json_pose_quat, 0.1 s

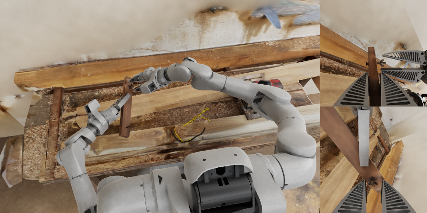R 589 158 247, 38 63 -68, 56 43 71, 37. L 542 205 221, 75 -60 -26, -26 -64 72, 27. Camera -115 138 1203, 51 -8 -86, -16 -99 0
{"right": {"position": [0.589, 0.158, 0.247], "rotation": [0.058, 0.358, 0.843, 0.397], "gripper": 0.037}, "left": {"position": [0.542, 0.205, 0.221], "rotation": [0.419, 0.791, 0.067, 0.441], "gripper": 0.027}}

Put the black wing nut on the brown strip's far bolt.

{"right": {"position": [0.587, 0.160, 0.247], "rotation": [0.056, 0.357, 0.843, 0.399], "gripper": 0.041}, "left": {"rotation": [0.418, 0.791, 0.068, 0.441], "gripper": 0.000}}
